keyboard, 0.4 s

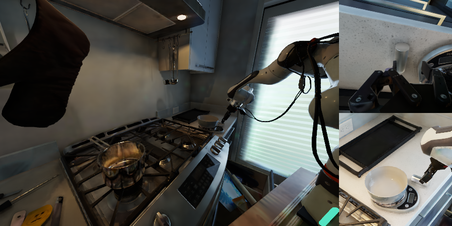R 495 369 985, -38 91 19, -48 -2 -88, 56. Camera 426, 0 29 96, 100 0 0

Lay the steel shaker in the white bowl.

> a7 f18 w4 x1
